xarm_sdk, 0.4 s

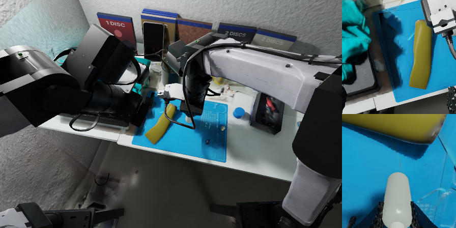R 313 -87 60, -3 -3 -100, 96 -27 -2, 25. L 280 83 173, 42 -24 -87, -50 -87 0, 94. Camera 48 -1 549, 47 -3 -88, -4 -100 2
right.set_servo_cartesian([313.1, -87.2, 59.9, -179.0, 1.9, 74.5])
right.set_gripper_position(229)
left.set_servo_cartesian([280.0, 83.4, 172.7, 179.9, -29.0, -29.7])
left.set_gripper_position(850)

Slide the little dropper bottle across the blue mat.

right.set_servo_cartesian([304.1, -116.4, 72.1, -179.9, 0.8, 75.1])
right.set_gripper_position(178)
